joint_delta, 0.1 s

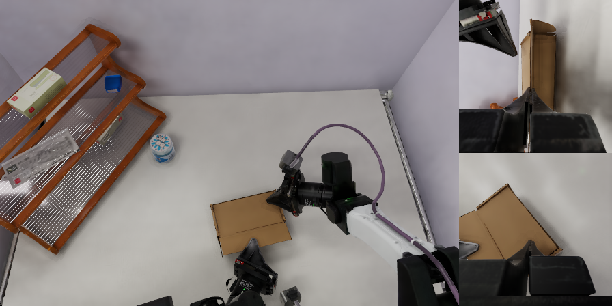R joints 10 99 51 4 -52 -23, 354 -116 85, 30 85 -43, 88 -42 -22, 0. L joints -74 116 41 58 -40 66, 243 -68 64, 82 -53 -24, -32 -5 -95, 1. Camera 58 13 918, 46 -3 -89, -4 -100 1

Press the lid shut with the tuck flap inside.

R511512493535509514500 L500500500500500500499
